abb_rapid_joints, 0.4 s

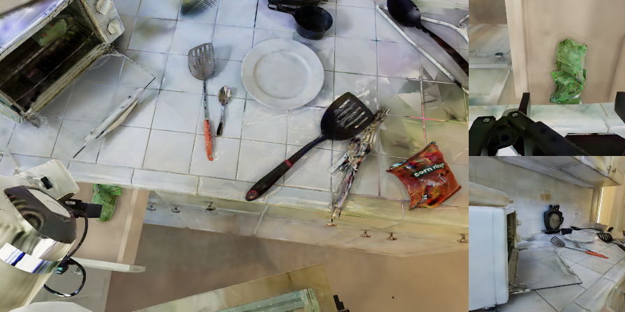R joints 24 -18 13 -151 -8 138 64, 364 237 39, 16 -6 -98, 35 94 0, 87. Camera 150 -62 755, 33 -8 -94, -23 -97 0
MoveAbsJ [23.9,-18.3,12.5,-150.7,-8.3,138.3,63.8], vmax, fine, tool0;
g_MoveTo 86.9;

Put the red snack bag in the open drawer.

MoveAbsJ [14.2,-14.6,10.4,-144.6,-8.7,135.0,57.7], vmax, fine, tool0;
g_MoveTo 86.8;
